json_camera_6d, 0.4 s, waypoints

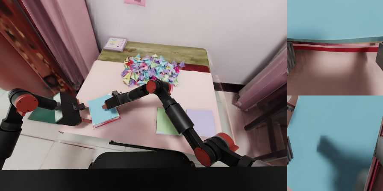R -171 49 706, -70 28 66, 63 -21 75, 70. L -289 98 703, 44 33 83, 40 76 -51, 70. Base. Head 0 56. Camera 673, 0 -57 -82
{"right": {"position": [-0.171, 0.049, 0.706], "rotation": [-0.344, -0.938, 0.030, 0.630, -0.207, 0.748], "gripper": 0.070}, "left": {"position": [-0.289, 0.098, 0.703], "rotation": [0.801, -0.563, -0.204, 0.402, 0.758, -0.514], "gripper": 0.070}, "base": [0.000, 0.000, 0.000], "head": [-0.001, 0.978]}

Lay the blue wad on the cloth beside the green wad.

{"right": {"position": [-0.174, 0.045, 0.697], "rotation": [-0.346, -0.938, 0.038, 0.631, -0.202, 0.749], "gripper": 0.070}, "left": {"position": [-0.287, 0.093, 0.695], "rotation": [0.800, -0.564, -0.202, 0.401, 0.755, -0.518], "gripper": 0.070}, "base": [0.000, 0.000, -0.001], "head": [0.000, 0.978]}
